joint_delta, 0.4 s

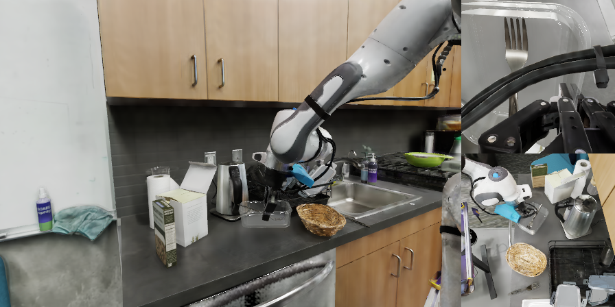R joints 11 -13 -13 -151 3 151 -48, 473 -4 229, 22 7 -97, -67 73 -10, 7. Camera 24 541 523, 74 -66 -12, -67 -75 -3

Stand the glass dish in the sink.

R457392463447469470463493
